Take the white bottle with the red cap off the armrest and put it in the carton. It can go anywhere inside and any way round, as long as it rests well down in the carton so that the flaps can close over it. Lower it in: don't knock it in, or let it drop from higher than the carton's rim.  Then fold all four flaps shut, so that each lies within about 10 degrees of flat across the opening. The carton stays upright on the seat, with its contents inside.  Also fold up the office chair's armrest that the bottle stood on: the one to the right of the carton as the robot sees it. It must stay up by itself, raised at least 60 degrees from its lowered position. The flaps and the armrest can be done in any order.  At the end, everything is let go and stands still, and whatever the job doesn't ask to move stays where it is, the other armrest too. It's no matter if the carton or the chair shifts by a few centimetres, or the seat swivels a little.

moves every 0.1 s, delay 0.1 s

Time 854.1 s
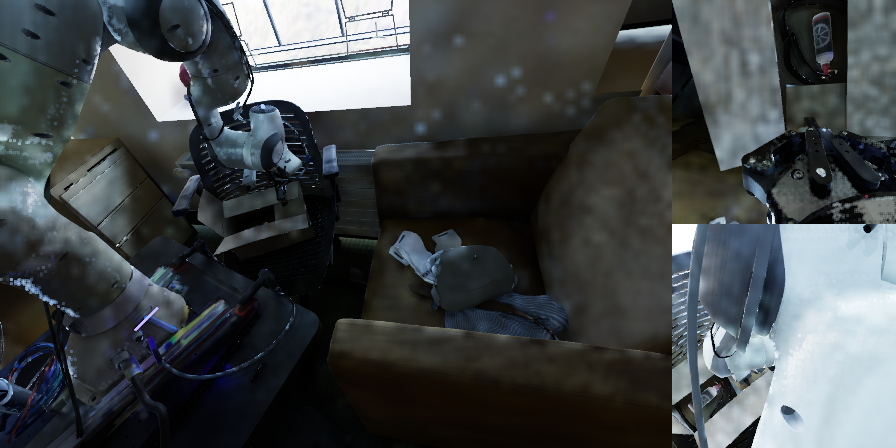C544 R423663445480598503488495599000e431506377

R530484456495506509500
R529485456496505509500
R527485457496505509500
R527490458496506511500
R527494460496507513500
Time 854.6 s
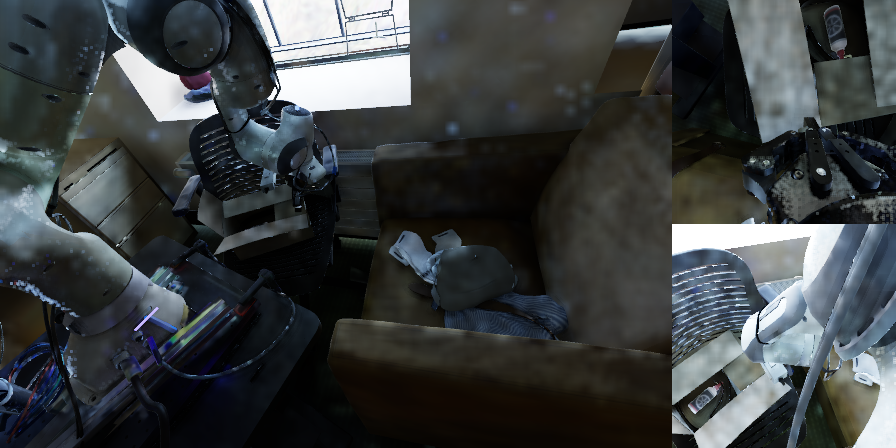C544 R437660431468595503498496600000e443506362

R524498466496506513500
R521507477498506514500
R515515488499506514500
R510520496499505513500e517533490
R505520499499504511500e513531496
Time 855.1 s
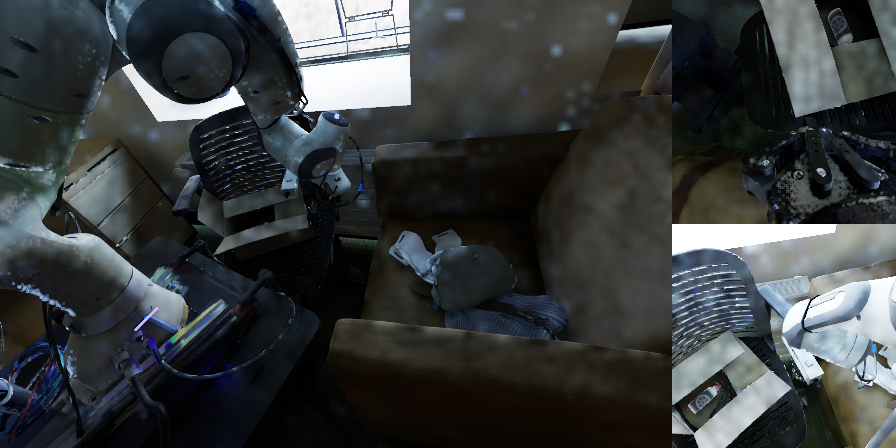C544 R447662421454589504506498600000e451510351

R503518501499503509500
R502514501499503508500
R502511499499502507500
R502509498499502507500
R501508497499502506500
